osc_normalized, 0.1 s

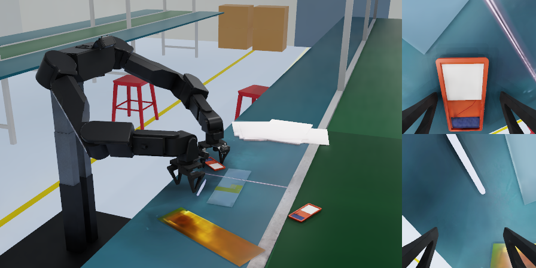R 654 -231 48, -1 1 -100, 92 -40 -1, 83. L 641 62 14, 0 -1 -100, -64 -77 1, 83. Base. Camera 1273 -1611 793, -35 87 -34, 93 38 0

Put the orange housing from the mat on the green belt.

[0.000, 0.000, 0.000, 0.000, 0.000, 0.000, -0.69, 0.000, 0.010, -0.003, 0.004, 0.001, 0.003, -0.67, 0.000, 0.000, 0.000]
